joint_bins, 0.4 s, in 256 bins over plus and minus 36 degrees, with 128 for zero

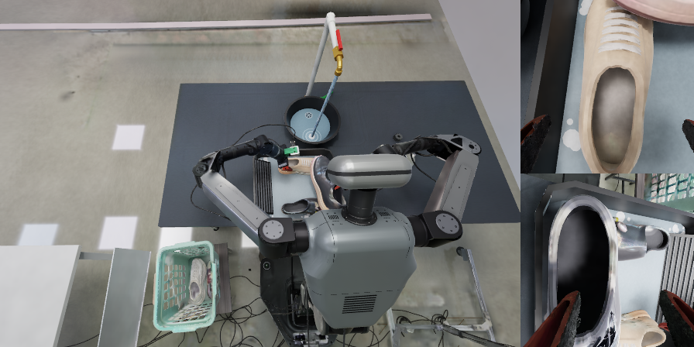R joints 34 135 -33 -1 -62 -87, 222 -84 209, -24 47 -85, -7 87 50, 51. L joints -22 135 -67 6 49 24, 400 115 108, 2 -57 -82, -100 -3 -1, 91. Camera -67 288 1166, 36 -2 -93, -6 -100 0

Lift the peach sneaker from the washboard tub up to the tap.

112 135 127 109 124 135 139 135 137 118 129 126 136 255
